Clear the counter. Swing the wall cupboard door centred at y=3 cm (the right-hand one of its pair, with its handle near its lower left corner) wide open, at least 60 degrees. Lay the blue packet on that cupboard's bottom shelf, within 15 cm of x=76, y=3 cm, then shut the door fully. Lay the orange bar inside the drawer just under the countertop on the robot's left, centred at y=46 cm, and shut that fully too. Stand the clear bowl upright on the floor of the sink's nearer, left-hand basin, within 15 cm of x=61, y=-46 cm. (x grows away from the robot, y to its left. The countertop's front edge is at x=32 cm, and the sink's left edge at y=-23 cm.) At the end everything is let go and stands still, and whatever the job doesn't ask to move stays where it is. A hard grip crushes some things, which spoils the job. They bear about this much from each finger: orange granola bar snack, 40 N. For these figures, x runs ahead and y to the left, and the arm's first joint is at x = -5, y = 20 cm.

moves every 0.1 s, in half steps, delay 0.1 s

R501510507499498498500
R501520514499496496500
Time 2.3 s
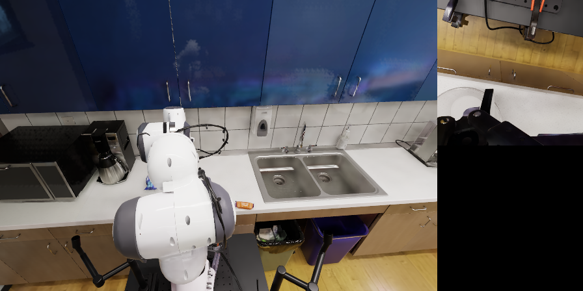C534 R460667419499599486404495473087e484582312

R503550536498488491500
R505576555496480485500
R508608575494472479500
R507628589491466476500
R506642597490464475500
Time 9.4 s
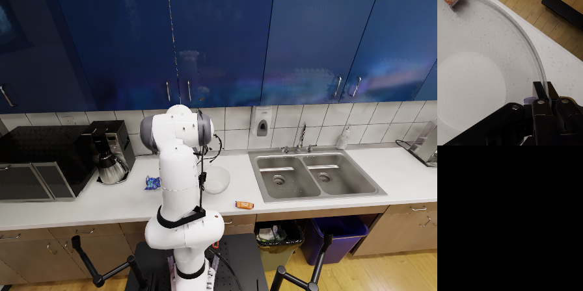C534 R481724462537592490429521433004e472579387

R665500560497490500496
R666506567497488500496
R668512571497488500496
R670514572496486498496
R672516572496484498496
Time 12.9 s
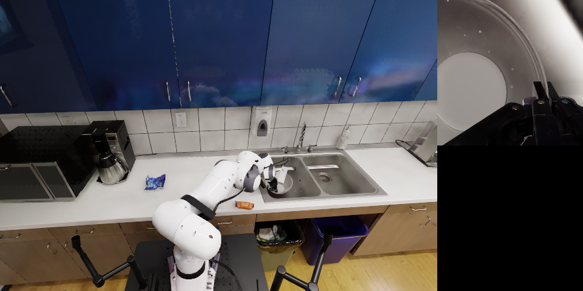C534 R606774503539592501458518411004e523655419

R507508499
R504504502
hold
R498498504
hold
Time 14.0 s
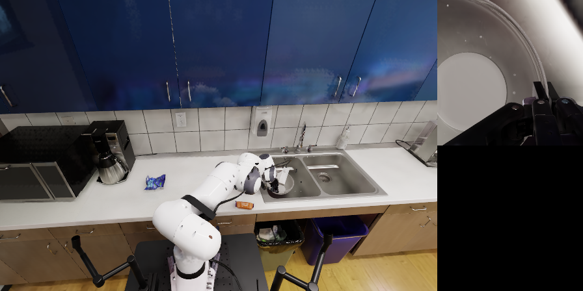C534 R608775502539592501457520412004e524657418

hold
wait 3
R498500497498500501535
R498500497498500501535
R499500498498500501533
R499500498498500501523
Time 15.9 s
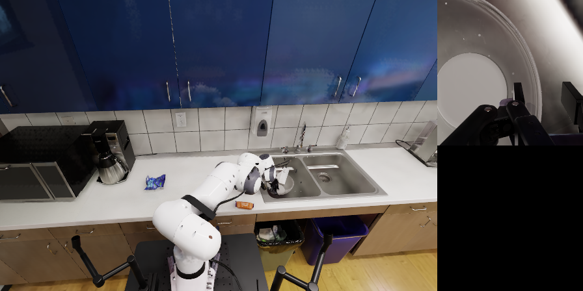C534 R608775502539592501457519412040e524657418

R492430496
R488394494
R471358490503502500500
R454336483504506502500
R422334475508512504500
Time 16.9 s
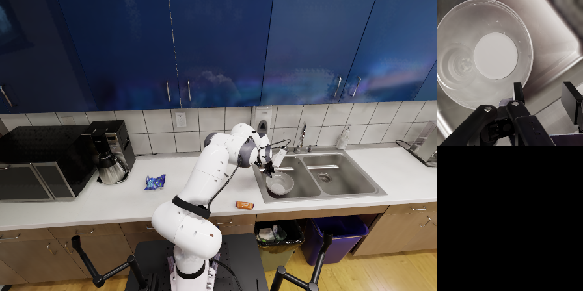C534 R590732503536593509447528420040e513613413

R369366454526536507505
R373364456527536509500
R375364459527536509500
R378364462527534509500
R379364463529534510500
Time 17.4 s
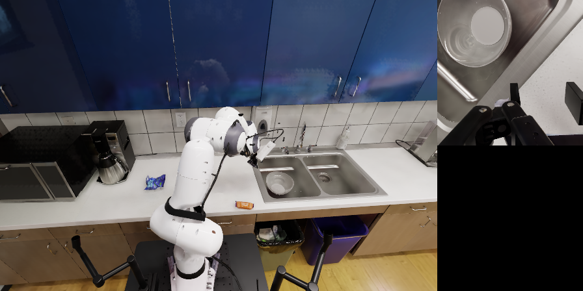C534 R566707500533593517432535436046e499590399

R380366465530534512500
R382366464530532515500
R385366464528530516500
R385366464528528519505
R382366464528526519505
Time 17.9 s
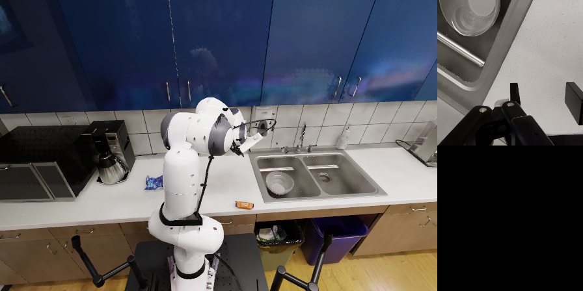C534 R543682497529591529420540455047e487576378

R380366465527524522505
R380366465529524523500
R383366465528520526500
R385366464530518528500
R386366466529516530500
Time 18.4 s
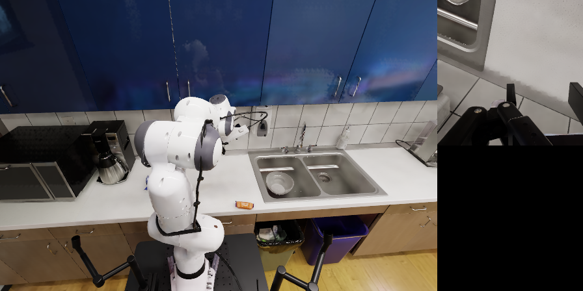C534 R522659494523588542412537471052e479571357

R386366466531514532500
R386364466532510534500
R385364468532508534500
R385366468532506534500
R385366468533506535500
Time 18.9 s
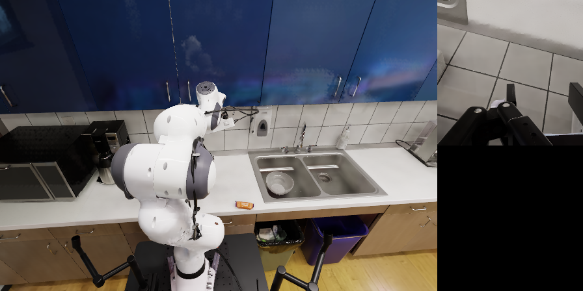C534 R498631489509579561405524482052e475573334

R386366473531506536500
R389364479531506536500
R398368497529508533505
R407374515528508529505
R427390537521510524507
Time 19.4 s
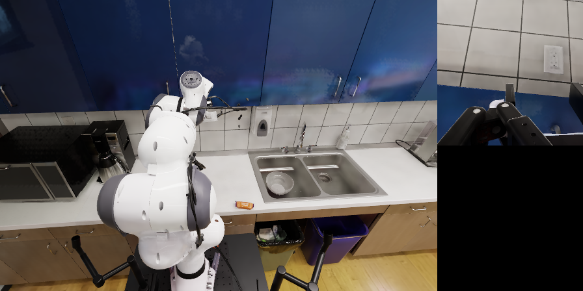C534 R479608484497567574401511487053e475578319

R445406554516510520500
R465428556510508515500
R481444556506506513500
R493462549503506510500
R500472541502506509500
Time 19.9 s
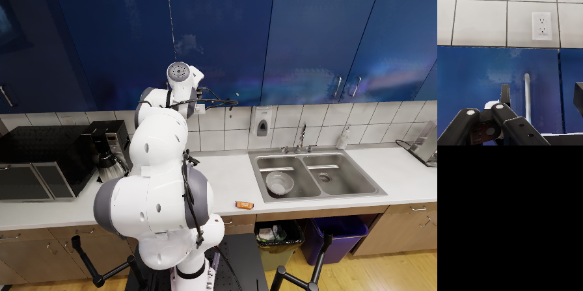C534 R467594486494559581401503490061e473578319

R502478534503506508500
R504478530502504506500
R505478529502504506500
R504478528502504506500
R506482526502504506500
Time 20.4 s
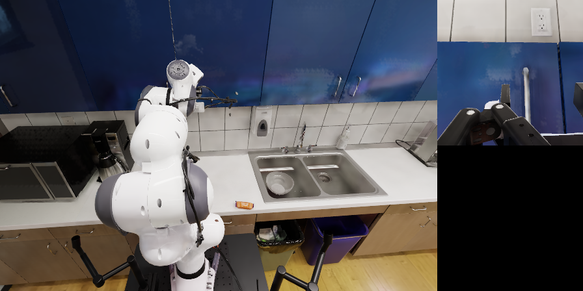C534 R466592488494558581400502491061e473577321

R505490519
R504496512
R502498503
hold
R501498494
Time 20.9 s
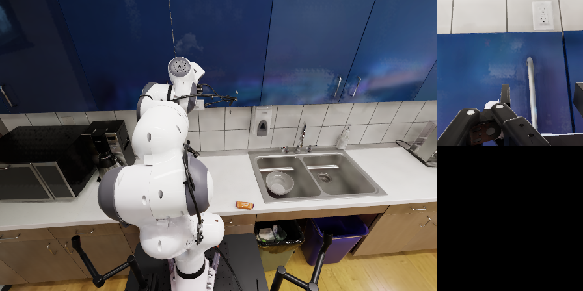C534 R467591492494557582400500493061e473576324

R501500494
R501500494
R501502494
R501502494
R501502494
R498502494
R498502494
R499504496
R499504496
R499506496
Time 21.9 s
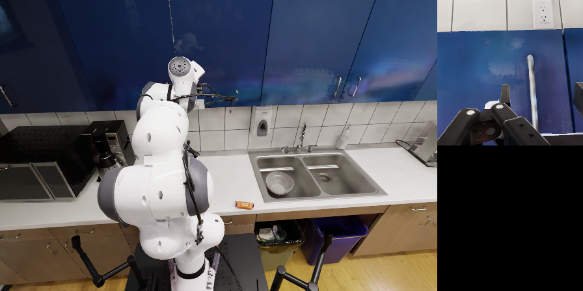C534 R467590492494557582400500493061e473576324

R498504497
R499502498
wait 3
R498506527
R497512554
R495516581
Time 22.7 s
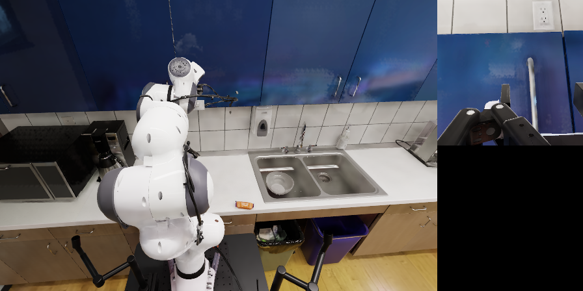C534 R467591492494557582400500493061e473576325

R494516602
R492508596
R493498582
R492492557500498497460
R493486539502498499460
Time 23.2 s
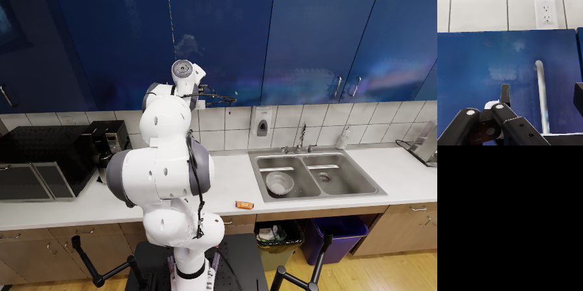C534 R467595502494558581400499493061e474573334

R493486526502498499460
R493486521500498497460
R495488519500498497463
R495490519500500497473
R497494518500500497483
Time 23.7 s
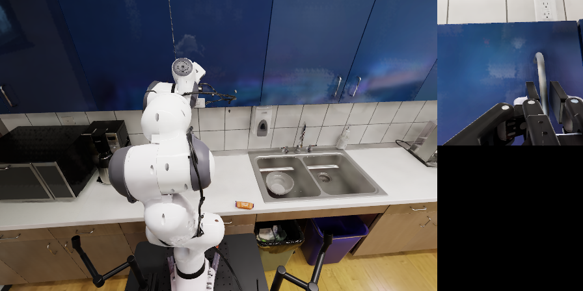C534 R467594505493558582400499493018e474572337

R500498513500500497493
R500498513500500497493
R500498513500500497493
R500498513
R500498513
R500498513
R500498513
R503498495500498497493
R507498477500496497493
R515498448500492497493
R519498418500488497493
R522498409499488498493
R532498393500488500493
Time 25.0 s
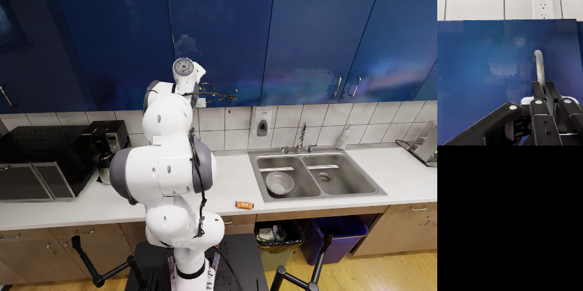C534 R467594502491558581401500489008e475573334

R538498383501486502493
R538498388501488502493
R547498386501488502493
R552498385501488502493
R553498394502488503493
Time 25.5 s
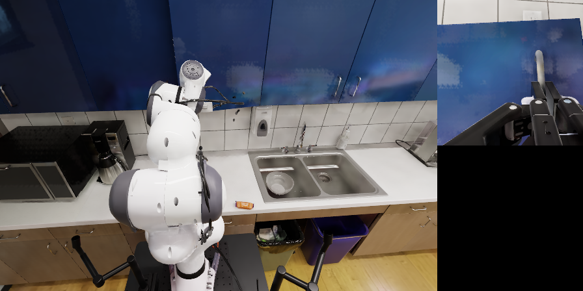C534 R470594488486559580402501482008e480577321

R559498394502488503493
R564498398505488503493
R563498406505490503493
R569498407505490503493
R573498409504490502493
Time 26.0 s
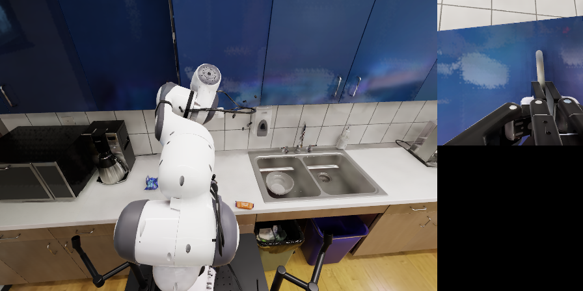C534 R478594471478559578404500473007e486586306

R572498417504490502493
R577498421504490502493
R581498423506490501493
R579498429506492501493
R586498432504492499493
